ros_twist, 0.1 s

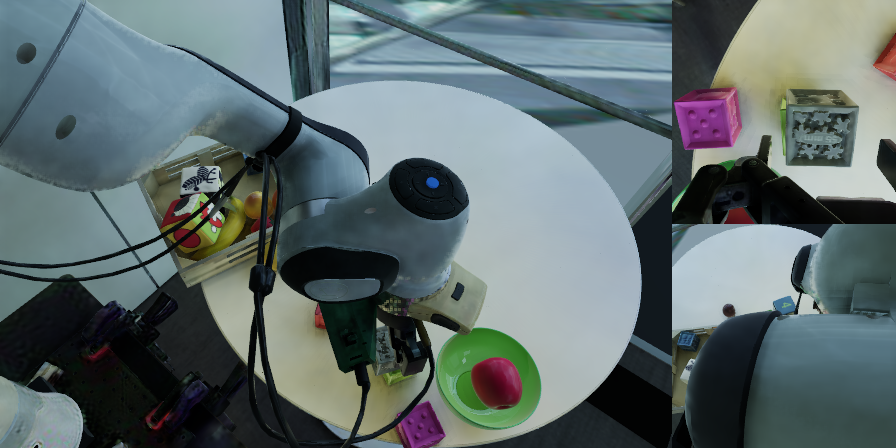R 436 -346 131, 0 0 -100, 57 82 0, 78. Camera 191 -442 758, 46 37 -81, 63 -77 0

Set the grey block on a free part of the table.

twist: {linear: {x: 0.001, y: -0.002, z: -0.013}, angular: {x: 0.00, y: 0.00, z: 0.00}}
gripper: {position: 0.078}
